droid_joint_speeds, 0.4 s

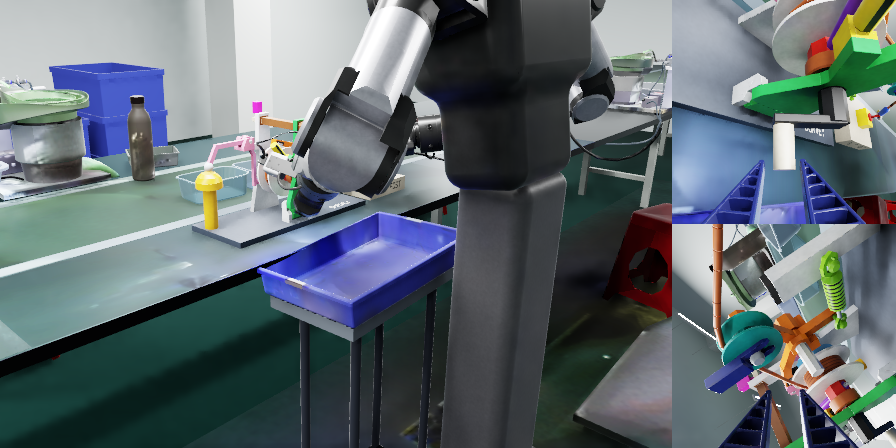R joints -2 -49 32 -109 163 9 -131, 414 -112 157, 80 58 -18, -42 32 -85, 23. L joints 11 50 -32 -126 7 18 8, 327 108 92, 72 -52 -45, 2 -64 77, 29. Camera -569 1004 473, 64 -69 -33, -73 -68 1

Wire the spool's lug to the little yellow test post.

[0.00, 0.00, 0.00, 0.00, 0.00, 0.00, 0.00, 0.78, 0.06, 0.03, 0.03, -0.04, 0.00, -0.02, 0.00, 0.71]
